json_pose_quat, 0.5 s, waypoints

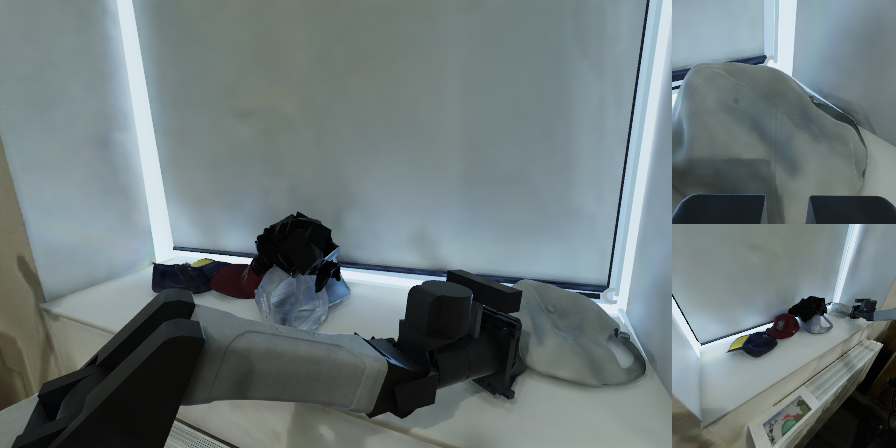R 530 -544 9, 68 -71 -17, -72 -69 1, 2. Camera 52 -426 335, 93 28 -22, 28 -96 -6
{"arm": {"position": [0.530, -0.544, 0.009], "rotation": [0.256, 0.704, -0.295, 0.592], "gripper": 0.002}}

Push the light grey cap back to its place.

{"arm": {"position": [0.559, -0.518, 0.007], "rotation": [0.235, 0.709, -0.280, 0.604], "gripper": 0.005}}
